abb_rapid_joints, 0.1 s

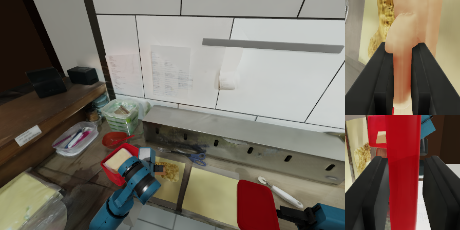R joints 108 -13 12 103 14 56 112, 267 -357 158, 28 96 0, -1 0 100, 19. L joints -101 -115 154 -113 33 116 46, 455 85 113, 55 -9 -83, -83 0 -55, 8. Torso joints 317. Base. Camera 58 1 689, 81 0 -58, 0 -100 1
T_ROB_R: MoveAbsJ [107.6,-13.3,12.1,103.4,13.8,56.5,111.8], vmax, fine, tool0;
T_ROB_R: g_MoveTo 18.8;
T_ROB_L: MoveAbsJ [-100.7,-115.5,153.6,-112.9,32.9,116.2,46.3], vmax, fine, tool0;
T_ROB_L: g_MoveTo 8.4;
Set_torso [317.0];
Set_base [0.0,0.0,0.0];

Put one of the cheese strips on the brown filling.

T_ROB_R: g_MoveTo 6.6;
T_ROB_L: MoveAbsJ [-92.6,-115.5,157.0,-113.8,41.3,110.3,53.1], vmax, fine, tool0;
T_ROB_L: g_MoveTo 0.0;
Set_base [-0.2,0.1,0.0];
